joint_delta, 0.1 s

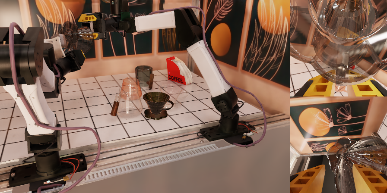R joints 36 126 116 8 -77 91, 352 135 340, -36 93 0, -6 -3 -100, 41. L joints -11 61 14 59 30 -27, 298 163 252, 74 -65 17, -66 -66 36, 13. Camera -615 256 467, 86 -33 -39, -36 -93 1

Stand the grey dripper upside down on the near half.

R480492503480482487501 L546474490484543495487
